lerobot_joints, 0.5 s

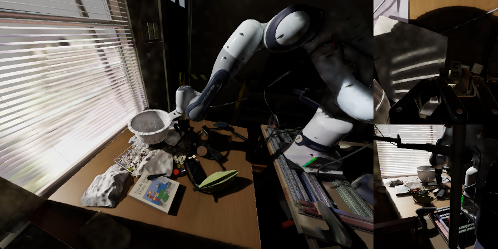R joints -12 46 6 -106 -10 153 -86, 626 -62 31, 1 0 -100, -100 3 -1, 35. Camera 459 493 601, 20 -75 -63, -97 -26 1
{"j1.pos": -11.9, "j2.pos": 46.4, "j3.pos": 5.8, "j4.pos": -105.5, "j5.pos": -10.0, "j6.pos": 153.1, "j7.pos": -86.3, "grip.pos": 40}

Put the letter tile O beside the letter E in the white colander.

{"j1.pos": -11.9, "j2.pos": 46.0, "j3.pos": 5.7, "j4.pos": -106.1, "j5.pos": -10.3, "j6.pos": 153.3, "j7.pos": -86.0, "grip.pos": 40}
